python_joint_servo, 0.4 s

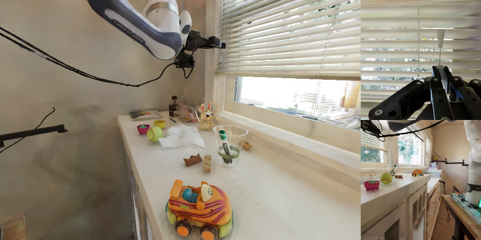R joints -17 15 21 -92 -116 151 116, 828 -26 371, 92 -38 -9, 38 93 0, 9. Camera 185 -462 281, 66 70 -28, 73 -69 -1
arm.servo_j([-0.304, 0.259, 0.363, -1.606, -2.030, 2.641, 2.027])
arm.gripper.move(0.009)

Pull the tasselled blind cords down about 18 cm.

arm.servo_j([-0.305, 0.261, 0.362, -1.632, -2.049, 2.643, 2.057])
arm.gripper.move(0.000)
